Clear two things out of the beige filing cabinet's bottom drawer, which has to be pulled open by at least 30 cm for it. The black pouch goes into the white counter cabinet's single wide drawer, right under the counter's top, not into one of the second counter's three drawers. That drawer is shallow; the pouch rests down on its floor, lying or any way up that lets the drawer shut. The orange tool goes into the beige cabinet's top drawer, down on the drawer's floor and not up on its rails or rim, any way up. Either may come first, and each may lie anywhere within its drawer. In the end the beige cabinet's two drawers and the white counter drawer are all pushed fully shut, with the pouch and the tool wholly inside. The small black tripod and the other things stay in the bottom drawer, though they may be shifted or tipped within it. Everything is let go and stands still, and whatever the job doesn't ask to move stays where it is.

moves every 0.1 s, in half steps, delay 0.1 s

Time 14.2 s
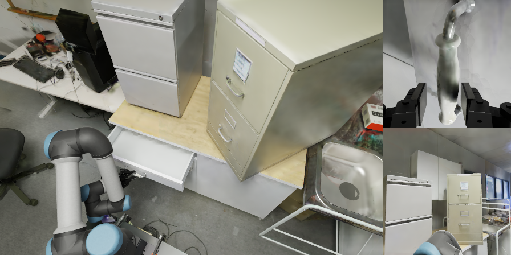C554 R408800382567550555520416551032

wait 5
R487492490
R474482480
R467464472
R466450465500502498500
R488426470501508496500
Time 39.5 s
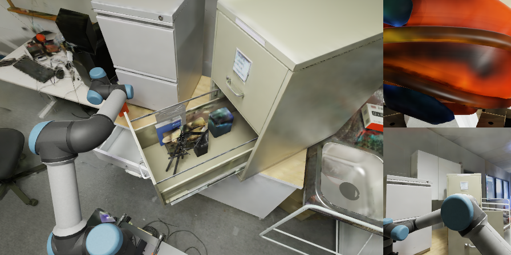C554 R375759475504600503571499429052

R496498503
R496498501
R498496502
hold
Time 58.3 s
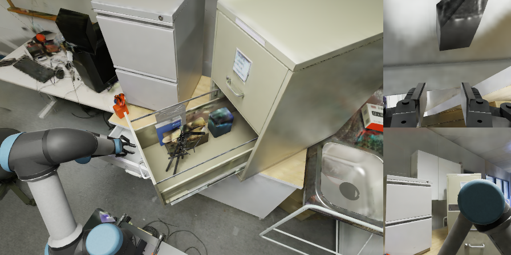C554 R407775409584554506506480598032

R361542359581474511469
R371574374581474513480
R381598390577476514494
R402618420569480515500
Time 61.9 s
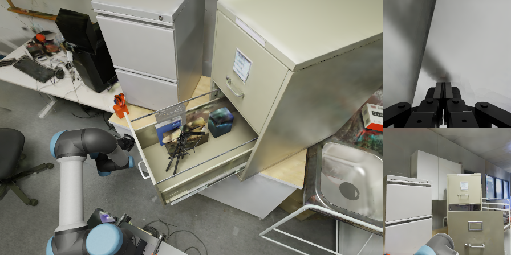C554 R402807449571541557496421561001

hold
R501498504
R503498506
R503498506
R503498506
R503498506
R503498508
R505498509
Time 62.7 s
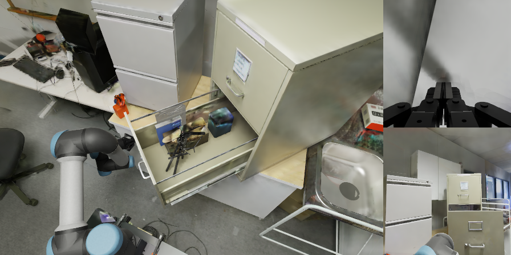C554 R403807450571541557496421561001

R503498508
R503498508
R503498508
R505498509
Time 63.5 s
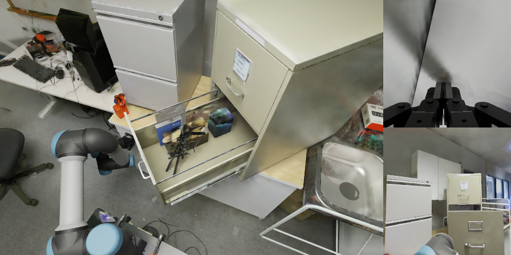C554 R403807451572541557496421561001

R503498508
R500500500
hold
R498500498
hold
R491498479
R483498457
R477476432498500500499
R471454415496500499499
R473410400490498499499
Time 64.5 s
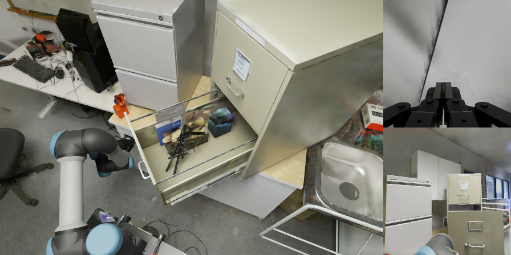C554 R402808447572541557496421562001

R479374386484498500499
R488342379480496499499
R498320377476496499499
R506308376474496497499
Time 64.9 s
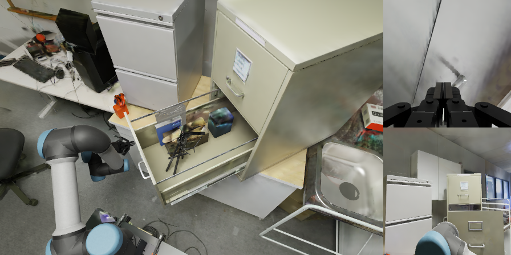C554 R400795434571544554496425566001

R512300377472494496499
R518298377472494496499
R522296378474492497499
R526298378474492497499
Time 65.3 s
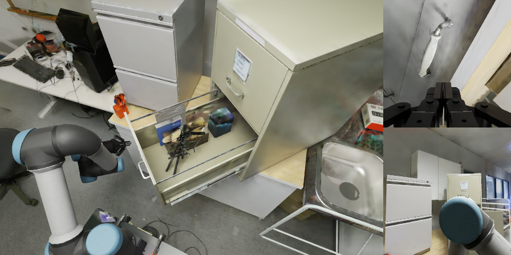C554 R401772420571549551493433574001

R528298379476492497499
R532300379478490497499
R534300379478490495499
R536300378480488495499
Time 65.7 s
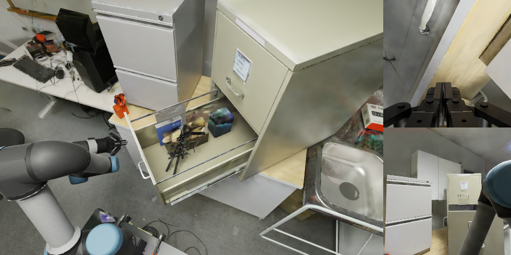C554 R404747406570554548490442581001

R536302378482488496499
R539302376482486496499
R541302376485486494499
R545304375485486494499
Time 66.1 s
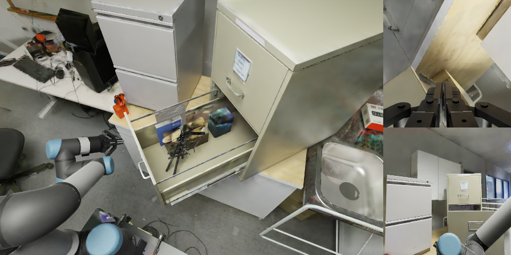C554 R408723392568556547484449584001

R547306375487484494499
R555310376487484494499
R558314379487484494499
R562340395488486496499
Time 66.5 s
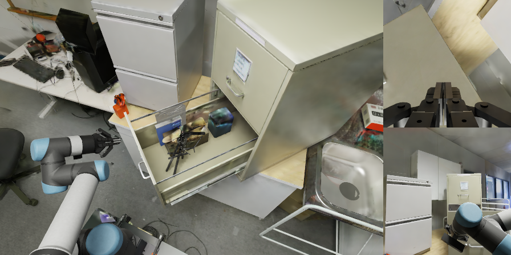C554 R414700378566558548477455586001

R564362412490490497499
R570404443494492497499
R577438468496494497499
R572466489
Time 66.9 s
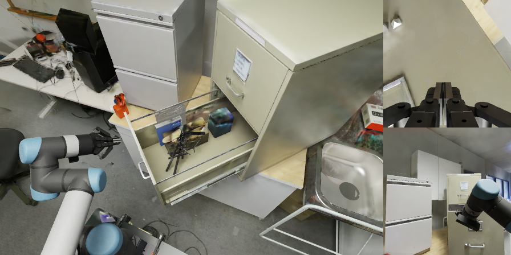C554 R422683368565559548472459587001

R566482505
R555490511
R545494512
R537496513
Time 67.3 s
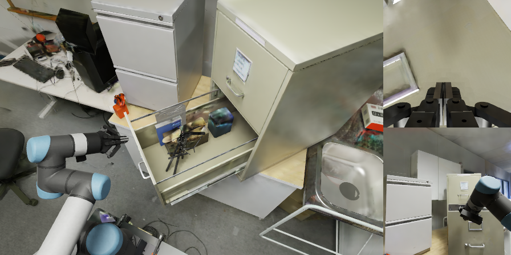C554 R430680368564559549471460587001

R533498512
R536500515
R544502518
R563502528
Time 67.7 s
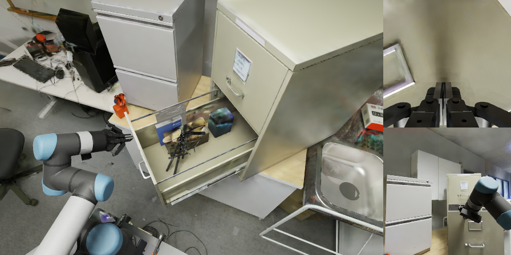C554 R434680370564559549471459587001

R580502539
R606502552
R629502563
R650500574
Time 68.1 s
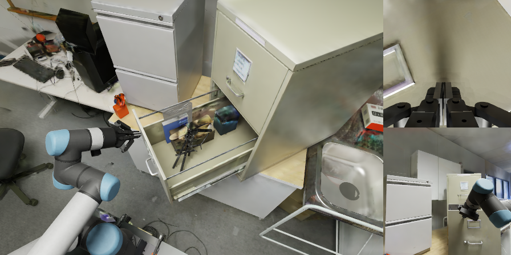C554 R443680374564559549471459587001

R665500580
R674500585
R678500588
R680500588
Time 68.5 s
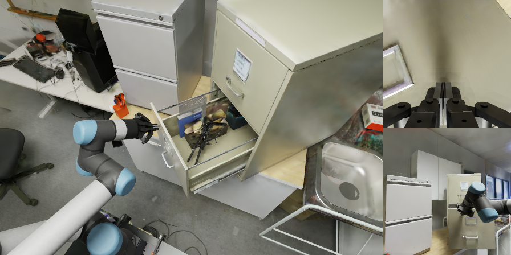C554 R461680384564559549471460587001

R680500588
R682500589
R682500590
R682500590
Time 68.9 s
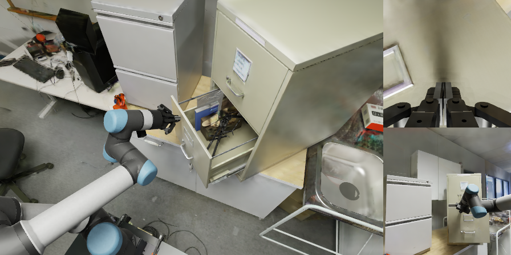C554 R483680395564559549471460587001

R680500590
R672500587
R665500582
R646500574
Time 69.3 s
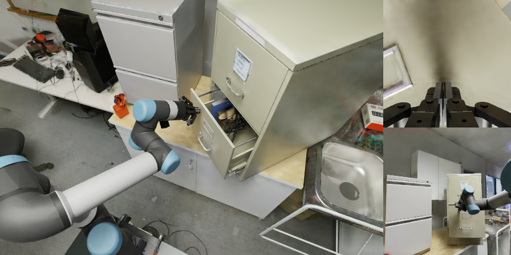C554 R504680405564559549471460587001

R629500563
R600500550
R578500538
R551500525
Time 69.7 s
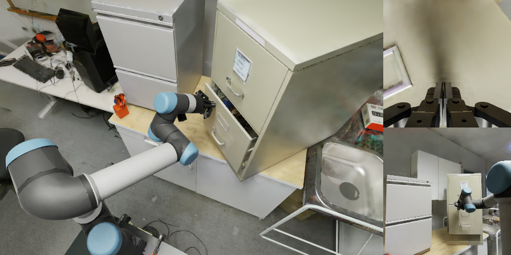C554 R520680413564559549471460587001

R530500516
R517500508
R507500505
R504500503
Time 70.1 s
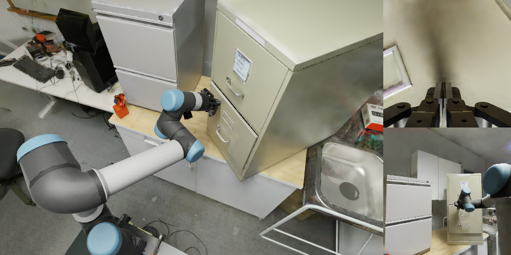C554 R525680416565559549471460587001

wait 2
R502500500
R504500503
R506500503
R506500503
R506500503
R506500503
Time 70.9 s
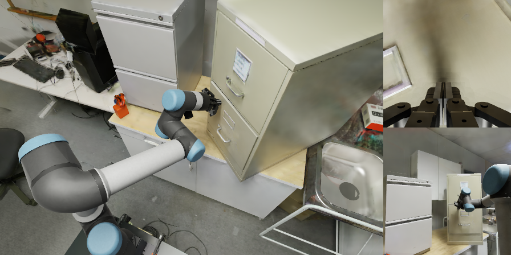C554 R525680416565559549471460587001

R508500503
R506500503
R506500503
R508500503
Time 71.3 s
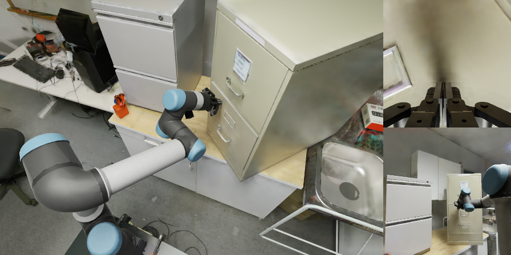C554 R526680416565559549471460587001

R508500503
R506500503
R506500503
R508500503
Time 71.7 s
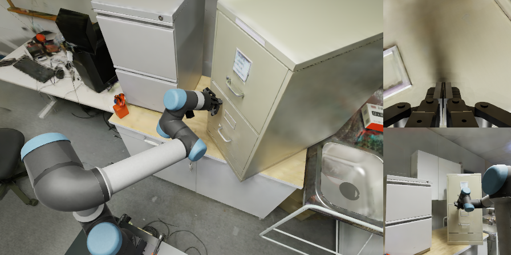C554 R527680417565559549471460587001

R508500503
R500500500
hold
R493500493
R486498486
R486496484
R488494486
R491494489
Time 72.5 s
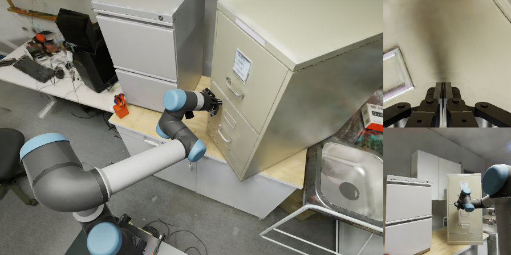C554 R526680416564559549471460587001

R495494491
R497496494
R497496496
R498498498
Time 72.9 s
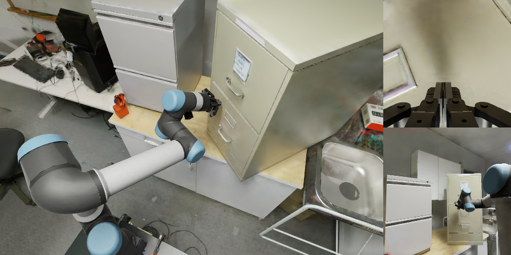C554 R525680415564559549471460587001

hold
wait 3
R481500491
R460498481
R438480466504504503499
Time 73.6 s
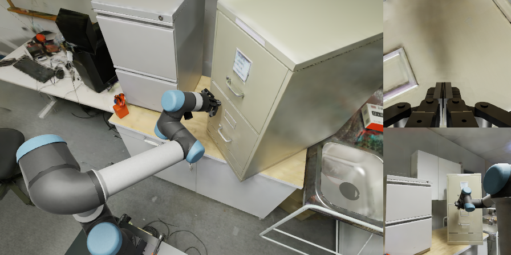C554 R524680414564559549471460587001

R419460455510508503499
R421426443525522511527
R426398436540536517527
R446372432559552526527
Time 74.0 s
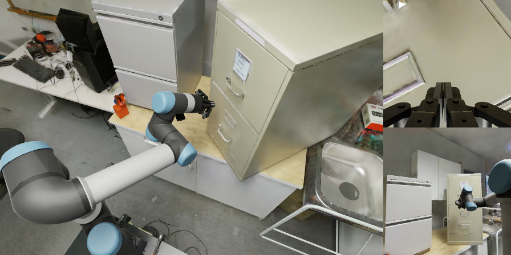C554 R517675409565558549475455586001

R463356431573562530527
R481348433582570535514
R496342435586574536500
R512350441586572536500
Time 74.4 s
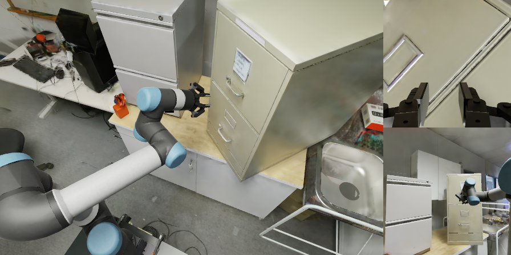C554 R512659401571553547502432573028

R525360447584570533500
R541390463575560528500
R555418477563552524500
R571458499546536518500
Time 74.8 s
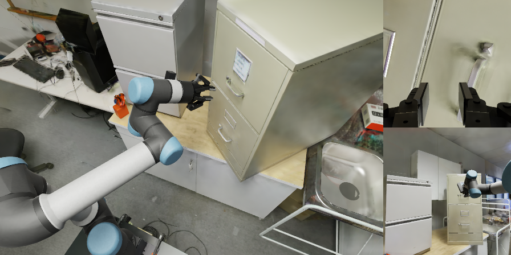C554 R514643395577548543530414541028

R584492517533526512500
R585514527519514507500
R580526533512508504500
R569530531506504501500
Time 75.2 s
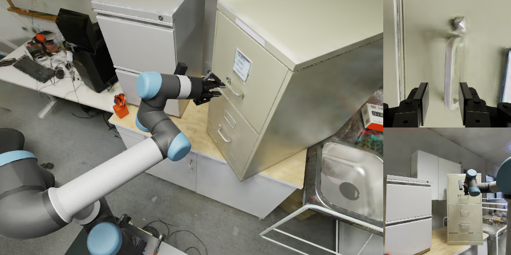C554 R523640395579546541540411523028

R559530530
R544522522
R528514516
R519508511
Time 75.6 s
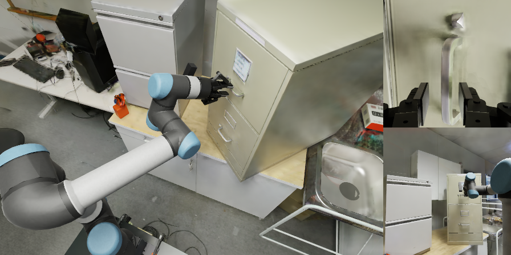C554 R530643399580545540540411521028

R511504508
R507502505
R506502503
R504500503
